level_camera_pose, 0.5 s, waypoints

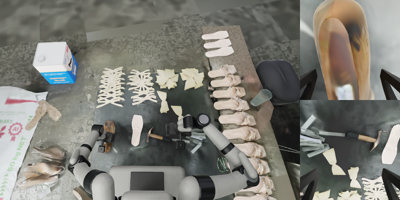R 176 1029 275, -2 100 -1, -100 -2 1, 89. L -291 1351 310, -1 100 -1, -99 -1 12, 89. Camera 1387, 2 90 43, 100 -2 0
R544757319498600499400498501089 L427838327499600499401499512089

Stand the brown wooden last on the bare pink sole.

R544758318 L428838328500600499401500512089
